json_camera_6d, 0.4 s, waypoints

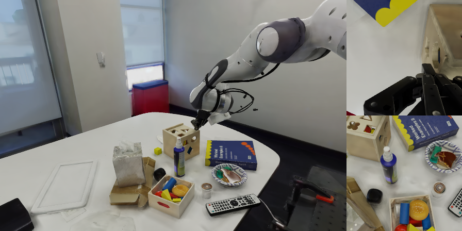R 124 77 1145, -26 73 64, -78 24 -58, 1. Camera 610, -3 -93 -36
{"arm": {"position": [0.124, 0.077, 1.145], "rotation": [0.575, 0.647, -0.502, -0.776, 0.236, -0.585], "gripper": 0.001}}

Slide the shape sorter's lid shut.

{"arm": {"position": [0.122, 0.077, 1.141], "rotation": [0.566, 0.653, -0.503, -0.784, 0.236, -0.574], "gripper": 0.000}}
